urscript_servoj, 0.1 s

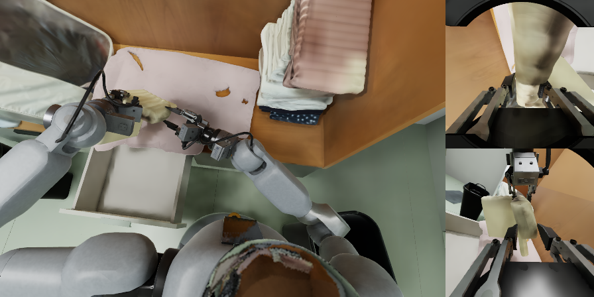R joints -39 78 -21 108 -12 -12 -24, 412 273 618, 37 93 -5, 76 -27 59, 42. L joints 17 9 10 -128 6 24 56, 445 410 618, 62 13 -77, -78 19 -60, 38. Camera 111 51 1280, 30 4 -95, 13 -99 0
servoj([-0.6737, 1.3625, -0.3677, 1.8869, -0.2116, -0.2162, -0.4223]) # right
rq_move(147) # right
servoj([0.3015, 0.1622, 0.1759, -2.2387, 0.0996, 0.4161, 0.9849]) # left
rq_move(157) # left

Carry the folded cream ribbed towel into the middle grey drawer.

servoj([-0.6890, 1.3600, -0.3974, 1.8908, -0.1591, -0.2491, -0.4211]) # right
rq_move(255) # right
servoj([0.3104, 0.2166, 0.1937, -2.2604, 0.0611, 0.4229, 0.9984]) # left
rq_move(255) # left
